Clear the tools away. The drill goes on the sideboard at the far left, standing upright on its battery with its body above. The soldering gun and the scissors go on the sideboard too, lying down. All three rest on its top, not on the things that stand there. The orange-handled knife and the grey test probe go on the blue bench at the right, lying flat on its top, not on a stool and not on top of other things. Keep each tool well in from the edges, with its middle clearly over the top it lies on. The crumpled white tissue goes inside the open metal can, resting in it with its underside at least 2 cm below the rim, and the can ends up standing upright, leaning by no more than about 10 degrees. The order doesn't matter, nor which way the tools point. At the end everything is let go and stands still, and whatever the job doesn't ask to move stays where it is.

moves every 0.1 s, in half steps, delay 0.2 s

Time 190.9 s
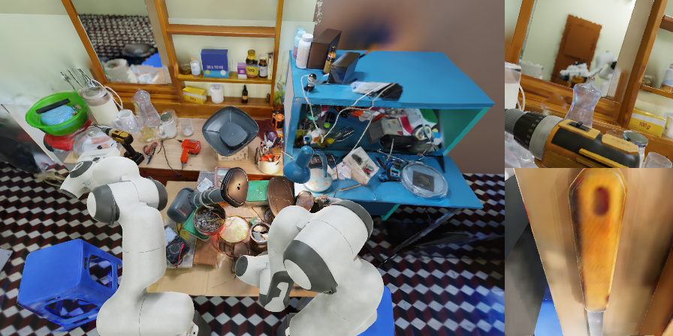C551 R542775314561579497505500600038e545623299 L333714457514506599595470488078e415658346

R502506501
R503512503500504500500
R503514503
R504520506500504500500
R503522508500504500500
R503522510
R503524510502504501500
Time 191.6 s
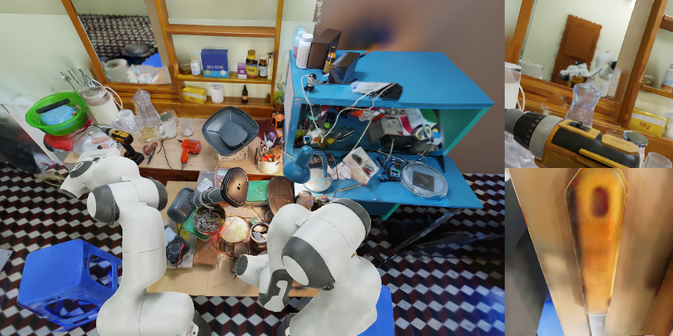C551 R542776314562579495508501600038e544624302 L333714457514506599595470488078e415658346

R503526510
R503524510502504501500
R502524507
R502526507
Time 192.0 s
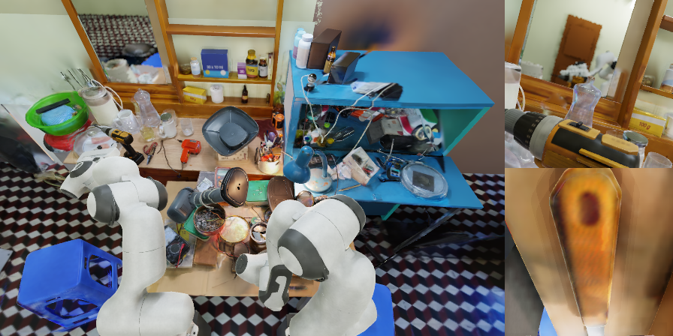C551 R543779315562578493510501599038e543626306 L333714457514506599595470488078e415658346

R500520506
R500522506
R498522506
R498520506
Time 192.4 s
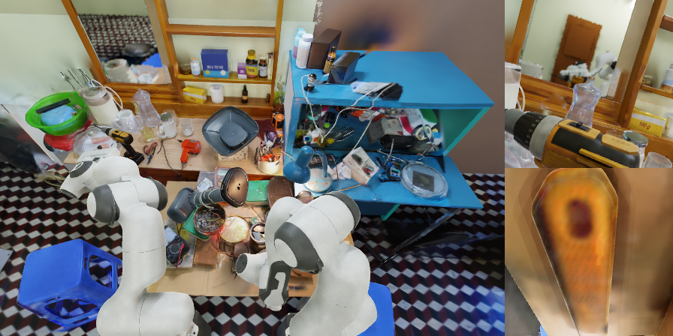C551 R543781315563577492512501599038e542628310 L333714457514506599595470488078e415658346

R499520504
R499518504
R497516503502498505500
R497514503502498505500
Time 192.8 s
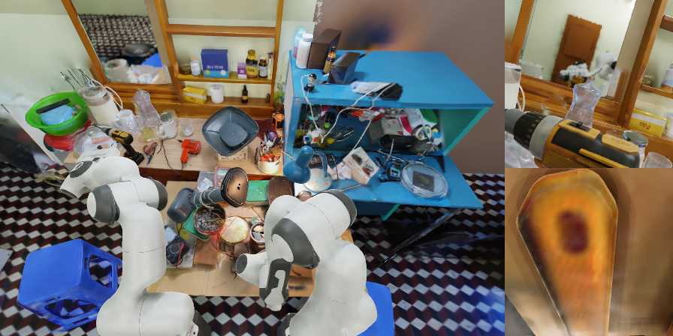C551 R543783315563577492512501599038e541630313 L333714457514506599595470488078e415658346

R497514503502498505500
R497514503502498505500
R500500500500500500500
R500500500
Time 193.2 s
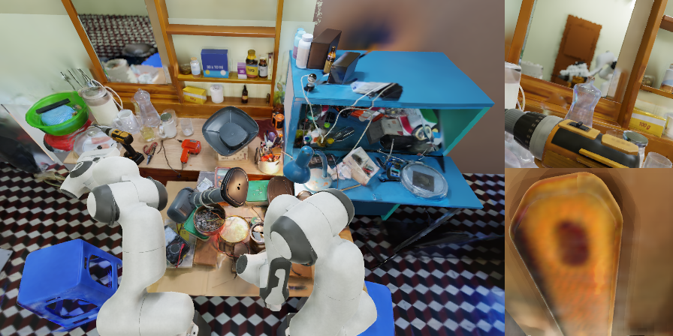C551 R543784315563577491512501599038e541631314 L333714457514506599595470488078e415658346

R500498500
hold
R500498500500500500494
R500496500500500500494
R500496500500500500489
R498496499500500500489
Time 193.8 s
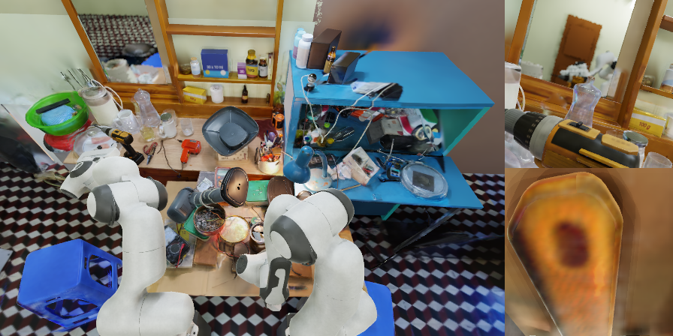C551 R543784315563577491512501599028e541631314 L333714457514506599595470488078e415658346

R498496499500500500489
R498498499500500500490
R498498499500498500494
R497498501500498500494
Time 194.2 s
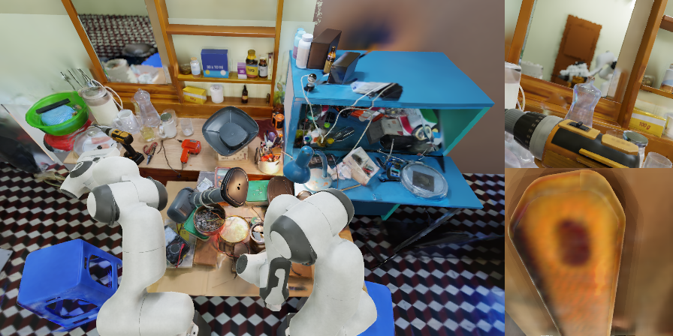C551 R543784315563577491513501599019e541631314 L333714457514506599595470488078e415658346

R497498501500498500494
R499498502500498500504
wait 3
R496450505
R493402508501498496500
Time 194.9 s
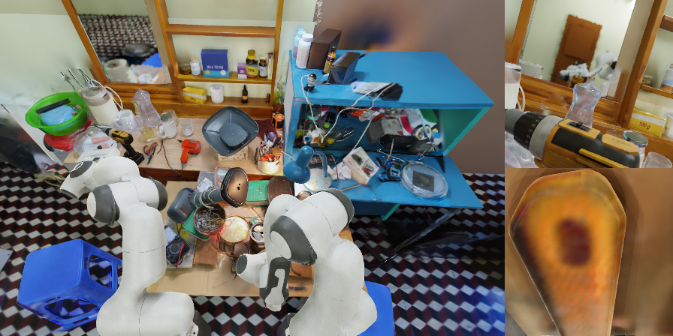C551 R543784315563577491512502599019e541630312 L333714457514506599595470488078e415658346

R493358519504496495500
R501330526510494497500
R522322532514502503500
R540324535515508506500
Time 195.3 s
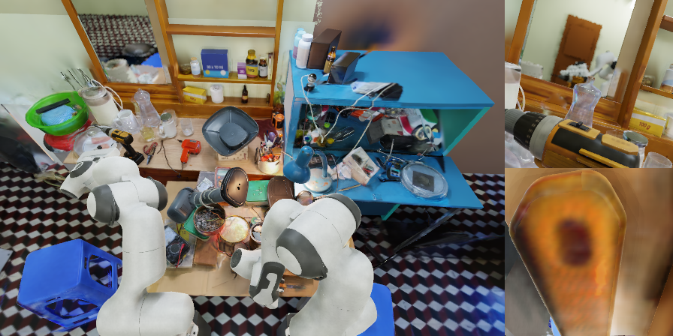C551 R539770316566574486514506599019e545624298 L333714457514506599595470488078e415658346

R555336540517522513500
R560348544518532520500
R569360548517540523500
R577370551516544525500
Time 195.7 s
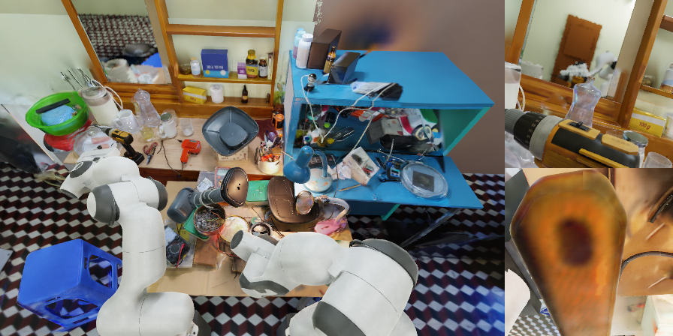C551 R542745323563576484522502598019e558618267 L333714457514506599595470488078e415658346

R593382553514546525500
R603390554512546524500
R601414545510548519500
R593434537511552511500
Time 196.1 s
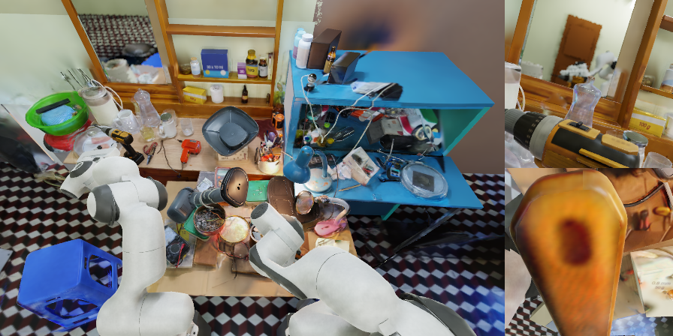C551 R554726330549584476542501591019e567621248 L333714457514506599595470488078e415658346

R585452530511554504500
R582460527508556501500
R584464526509560499500
R587464525509562499500
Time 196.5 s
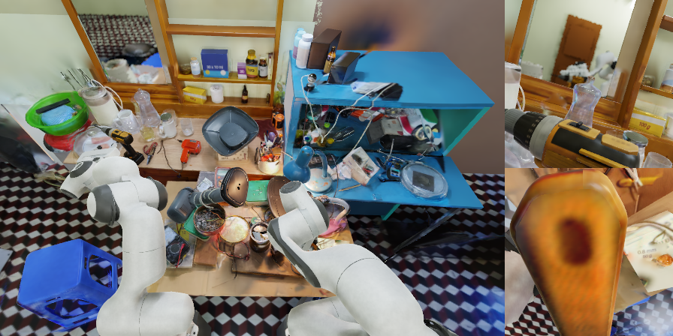C551 R566717335536588469564501577019e566623243 L333714457514506599595470488078e415658346

R593468527507562498500
R596470528505562498500
R600476530505562498500
R604478531503562497500
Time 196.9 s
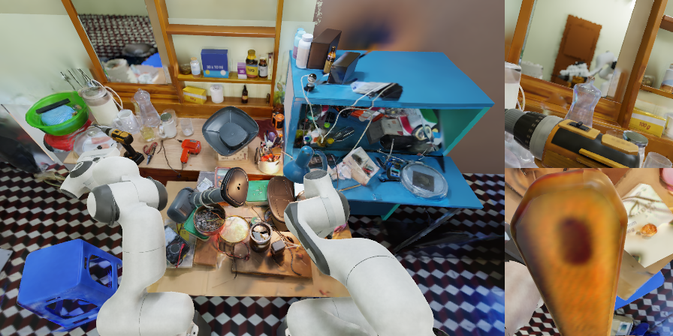C551 R577711337524590465582500557019e564623244 L333714457514506599595470488078e415658346

R580488526501548496500
R581490529499548497500
R584490532499550497500
R567494526499542497500
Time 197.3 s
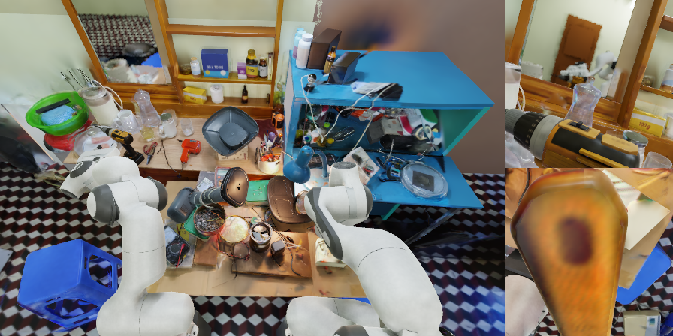C551 R589707340514592463594500535019e563621248 L333714457514506599595470488078e415658346

R576494531501546498500
R583494536501550498500
R568496530501542498500
R578496536500546500500
